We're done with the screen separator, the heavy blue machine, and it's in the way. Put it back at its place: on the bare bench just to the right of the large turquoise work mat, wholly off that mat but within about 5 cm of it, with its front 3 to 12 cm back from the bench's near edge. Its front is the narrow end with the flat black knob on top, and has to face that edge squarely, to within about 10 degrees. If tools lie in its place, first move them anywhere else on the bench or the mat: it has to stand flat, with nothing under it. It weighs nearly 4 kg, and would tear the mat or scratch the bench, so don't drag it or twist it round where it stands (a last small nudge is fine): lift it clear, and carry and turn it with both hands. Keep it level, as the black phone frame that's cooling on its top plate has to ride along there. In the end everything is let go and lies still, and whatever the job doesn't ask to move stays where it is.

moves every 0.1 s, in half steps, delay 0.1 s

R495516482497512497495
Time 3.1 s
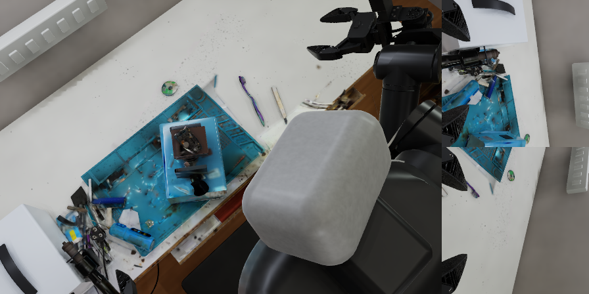C571 R560703398425555537543498590093e601699298 L435704246461557573589501546092e531668157

R491532465493524493495
R481552437488534492486e512500409
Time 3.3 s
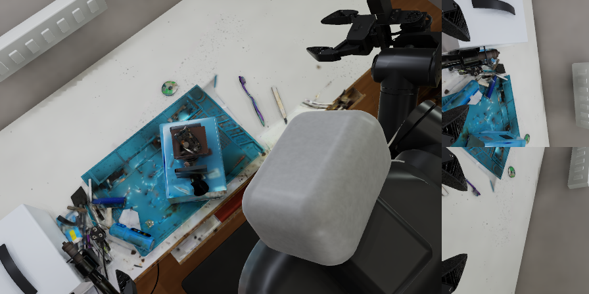C571 R560704397429557541549499587091e600699294 L435704246461557573589501546092e531668157

R476560425487542491488e550486399
R473574407481542488482
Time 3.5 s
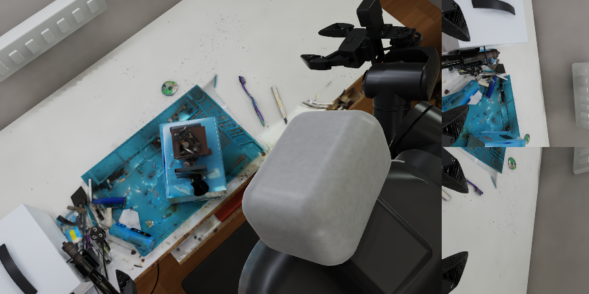C571 R559709392437560550563500578084e601699286 L435704246461557573589501546092e531668157

R469574403481542488487
R468572404482544490482
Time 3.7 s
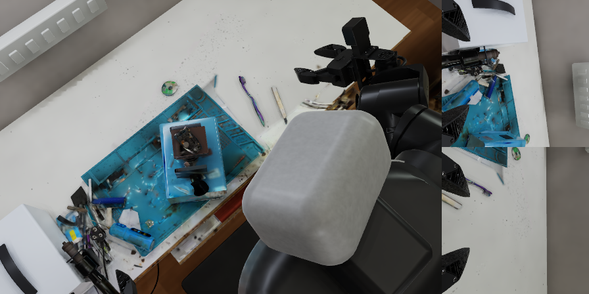C571 R557717384448565555574502567075e606697277 L435704246461557573589501546092e531668157

R473576401482550487487e550472453
R481582395479556484484e543472455
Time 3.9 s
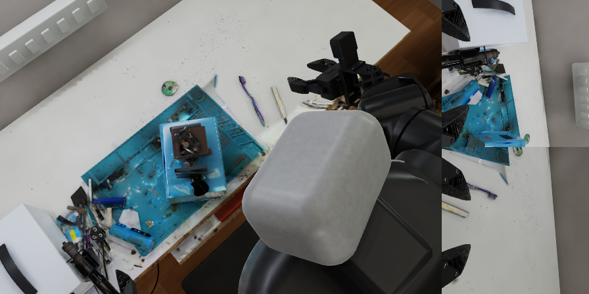C571 R554721379455567558581503559065e608695273 L435704246461557573589501546092e531668157

R485588382475562480489e547470459
R488584379473560482489e533474460
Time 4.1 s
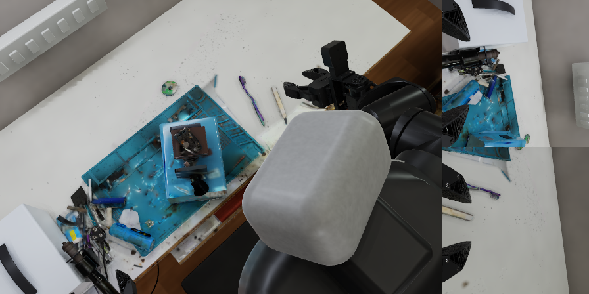C571 R551726376463569562587502549054e611694271 L435704246461557573589501546092e531668157

R493582376472558483493e523478462
R502568389472546486500e517482469
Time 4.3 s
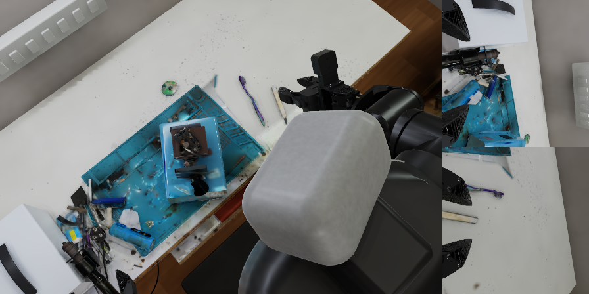C571 R550728373470571564591501542051e613693269 L435704246461557573589501546092e531668157

R506552412477532490500e512488478
R505532446484516494500e506492487
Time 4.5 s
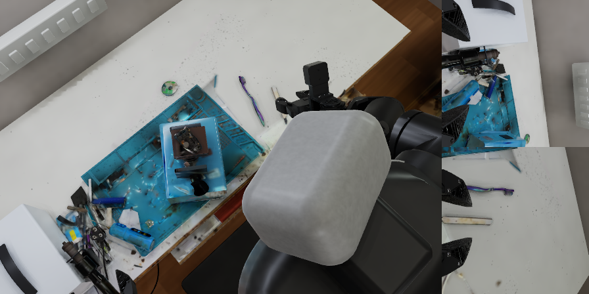C571 R550733365481576562596500529048e614692267 L435704246461557573589501546092e531668157

R500514479494502497500
hold
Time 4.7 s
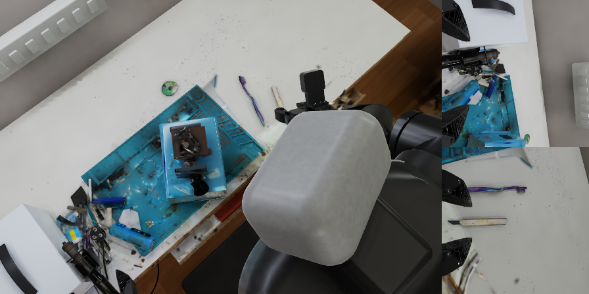C571 R550736361484579560597500525048e614691266 L435704246461557573589501546092e531668157

hold
hold
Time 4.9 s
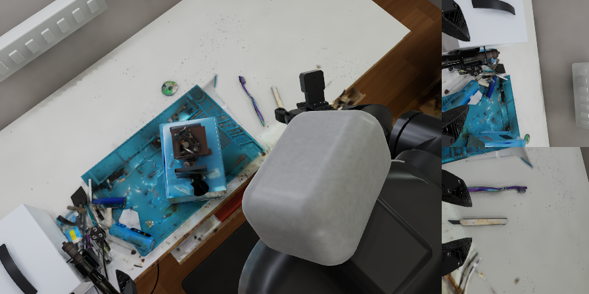C571 R551736361485579560597500525048e614691266 L435704246461557573589501546092e531668157

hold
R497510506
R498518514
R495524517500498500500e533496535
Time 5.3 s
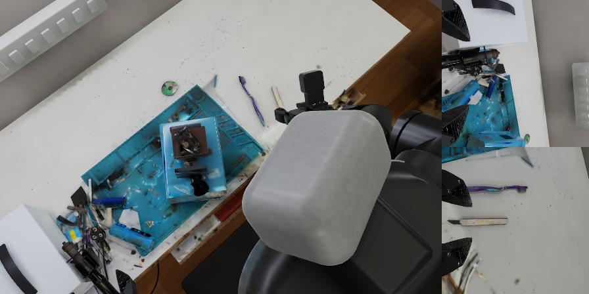C571 R550737361485579559597500526048e615691267 L435704246461557573589501546092e531668157

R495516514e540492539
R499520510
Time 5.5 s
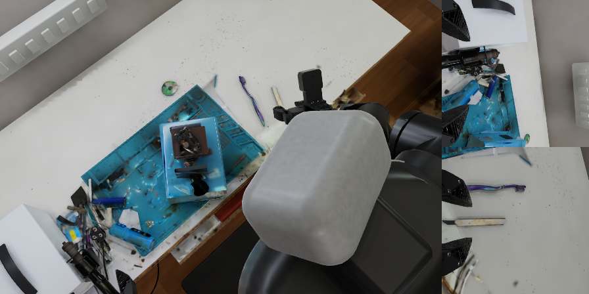C571 R550739363484578560597500526048e618691270 L435704246461557573589501546092e531668157

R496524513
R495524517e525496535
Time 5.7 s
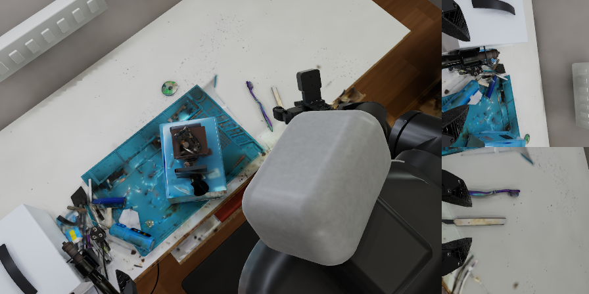C571 R550741364484579559596500526048e620691273 L435704246461557573589501546092e531668157

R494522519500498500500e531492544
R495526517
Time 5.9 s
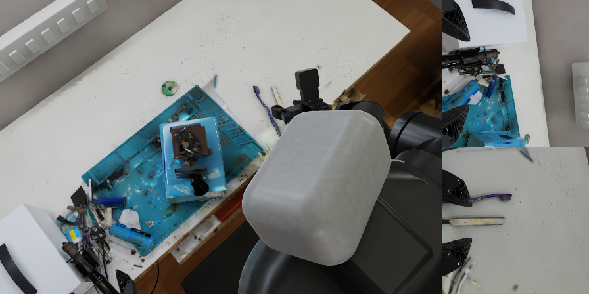C571 R550744367484579560596500526048e622690277 L435704246461557573589501546092e531668157

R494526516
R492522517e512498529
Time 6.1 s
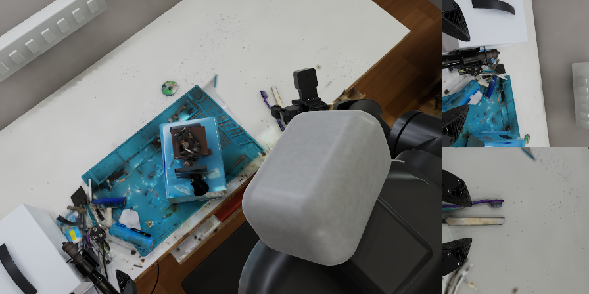C571 R549746368484579559596500527048e624690279 L435704246461557573589501546092e531668157

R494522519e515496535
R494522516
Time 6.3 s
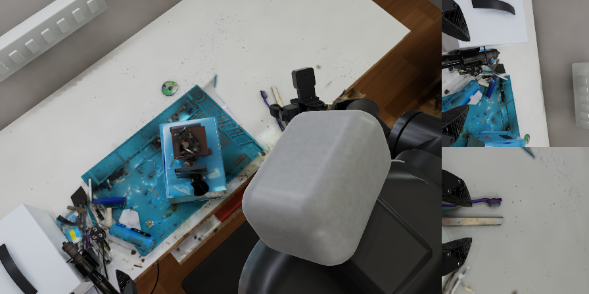C571 R549748370484579559596500527048e624690282 L435704246461557573589501546092e531668157

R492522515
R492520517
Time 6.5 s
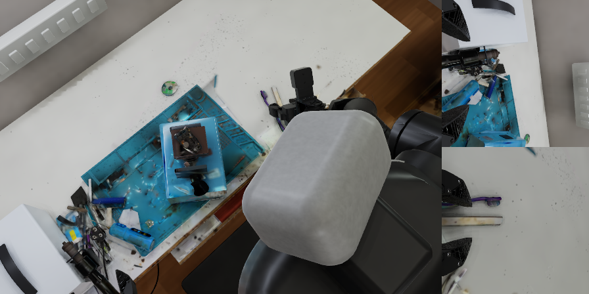C571 R548750371484579559596500527048e625690284 L435704246461557573589501546092e531668157

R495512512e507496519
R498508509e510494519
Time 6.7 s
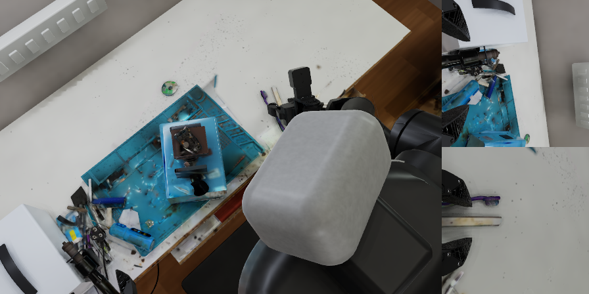C571 R548752373484579559596500527048e625690286 L435704246461557573589501546092e531668157

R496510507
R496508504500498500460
